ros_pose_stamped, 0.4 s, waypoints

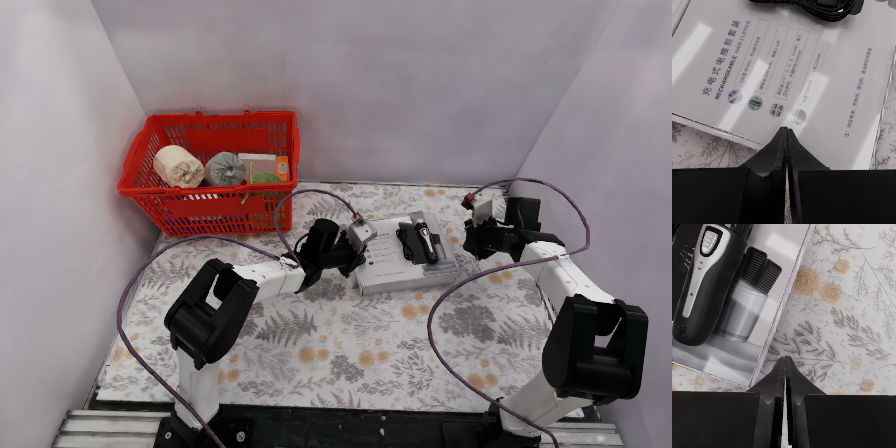R 432 -310 120, 64 33 -69, 52 -85 8, 0. L 404 -39 81, 45 -78 -43, -87 -50 0, 0. Camera -86 41 858, 62 -1 -79, 2 -100 2
right_pose: {position: {x: 0.4318, y: -0.3103, z: 0.1197}, orientation: {x: -0.882, y: -0.262, z: -0.386, w: 0.071}}
right_gripper: {position: 0.0000}
left_pose: {position: {x: 0.4042, y: -0.0393, z: 0.0813}, orientation: {x: 0.732, y: -0.424, z: 0.462, w: 0.266}}
left_gripper: {position: 0.0000}

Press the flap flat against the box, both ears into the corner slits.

right_pose: {position: {x: 0.4792, y: -0.3210, z: 0.0533}, orientation: {x: -0.724, y: -0.447, z: -0.443, w: 0.282}}
left_pose: {position: {x: 0.4239, y: 0.0072, z: 0.0836}, orientation: {x: 0.747, y: -0.369, z: 0.501, w: 0.235}}
